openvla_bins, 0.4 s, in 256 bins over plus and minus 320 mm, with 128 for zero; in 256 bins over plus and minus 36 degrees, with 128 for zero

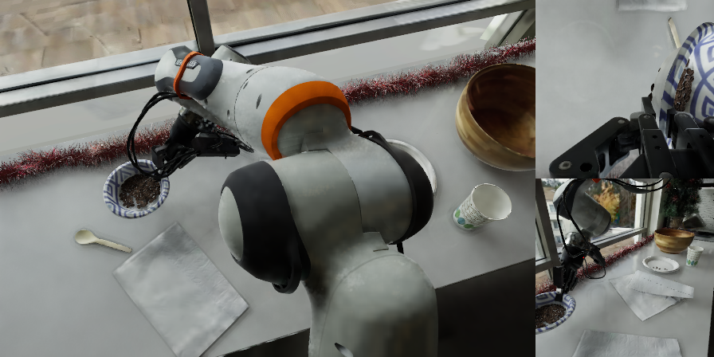R -259 -8 835, -58 72 39, -50 6 -86, 13. Camera 826, 1 -45 -89

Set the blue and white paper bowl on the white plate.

128 128 128 127 128 128 37
